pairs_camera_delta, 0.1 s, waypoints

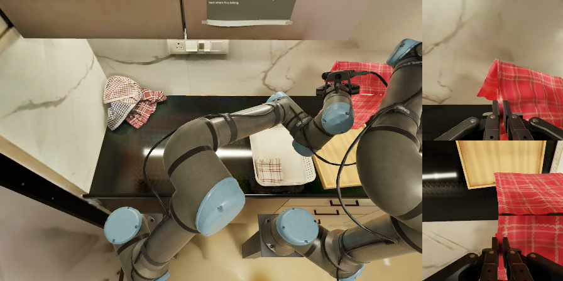R 685 -212 838, -4 10 99, -100 -2 -4, 9. L 457 -207 833, 42 -52 75, 88 4 -47, 9. Camera 996, 1 -50 -86

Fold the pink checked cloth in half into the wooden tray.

R: position x=+14 y=-4 z=+17 rotation rx=-1.2 ry=-1.0 rz=-1.3 grip=-9 | L: position x=+14 y=+2 z=+16 rotation rx=-1.2 ry=-0.3 rz=-1.6 grip=-9
